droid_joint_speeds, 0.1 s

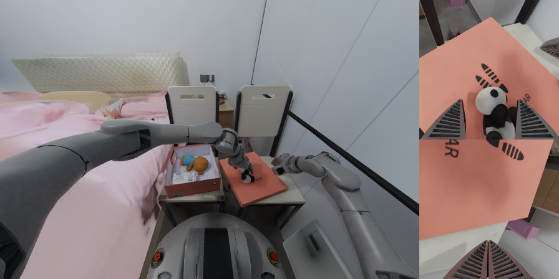R joints -59 -24 18 -113 -74 28 62, 563 -388 80, 69 -3 -73, 66 43 61, 0. L joints -25 19 95 -91 -130 27 47, 504 -182 93, 29 -42 -86, -45 -85 26, 84. Base. Camera 44 24 653, 81 0 -59, 0 -100 0

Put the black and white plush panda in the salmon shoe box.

[0.00, 0.00, 0.00, 0.00, 0.00, 0.00, 0.00, 1.00, 0.06, -0.20, 0.06, 0.32, 0.12, -0.01, -0.17, 0.29, 0.000, 0.000, 0.00]
